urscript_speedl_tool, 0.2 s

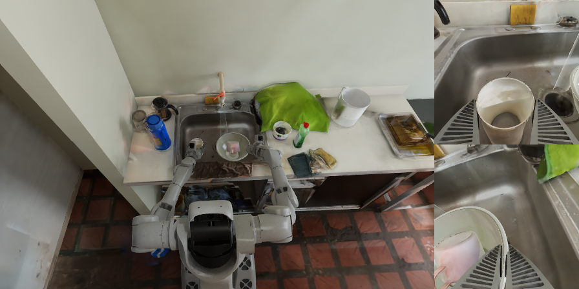R 189 1392 910, -17 76 63, 97 26 -4, 8. L -168 1377 915, 7 57 82, 100 0 -9, 98. Camera 1342, -2 83 56, 100 2 0

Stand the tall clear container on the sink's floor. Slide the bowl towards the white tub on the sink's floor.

speedl(in_tool([0.000, 0.000, 0.000, 0.00, 0.00, 0.00]), a=5) # right
rq_move(247) # right
speedl(in_tool([0.000, 0.000, 0.000, 0.00, 0.00, 0.00]), a=5) # left
rq_move(55) # left
